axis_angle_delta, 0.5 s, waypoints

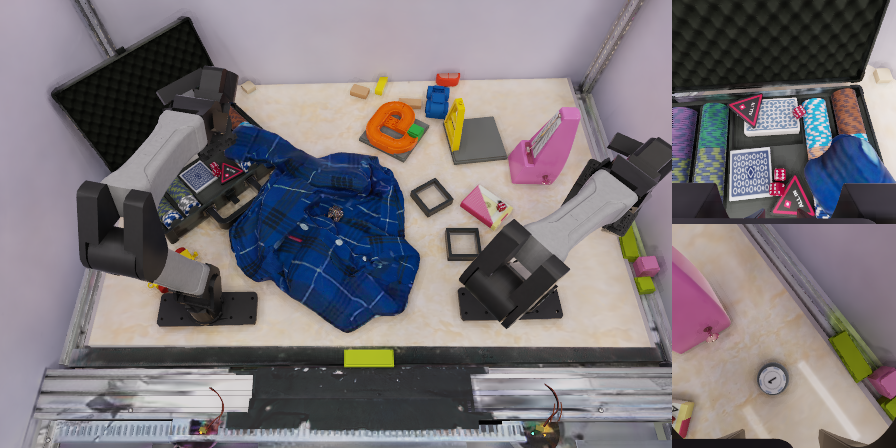R 130 -450 117, 44 -31 -84, -58 -81 0, 64. L 301 295 144, 53 40 -75, 60 -80 1, 27. Camera -325 20 950, 48 2 -88, -1 -100 -3

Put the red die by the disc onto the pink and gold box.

right position: 0.0 0.0 0.0; gripper: 6.4
left position: 0.2 0.3 -0.8; rotation: 0.50 0.57 0.65 1.3
